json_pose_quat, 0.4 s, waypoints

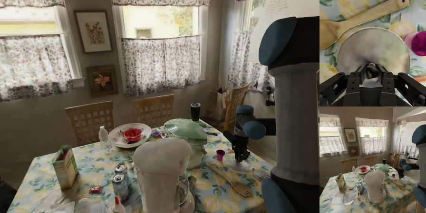R 360 -294 80, 0 0 -100, 78 -62 0, 21. Camera 156 522 693, 64 -68 -36, -74 -67 -6
{"arm": {"position": [0.360, -0.294, 0.080], "rotation": [0.001, -0.900, -0.435, -0.001], "gripper": 0.021}}

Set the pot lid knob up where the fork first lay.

{"arm": {"position": [0.359, -0.294, 0.078], "rotation": [0.003, -0.901, -0.435, 0.000], "gripper": 0.000}}
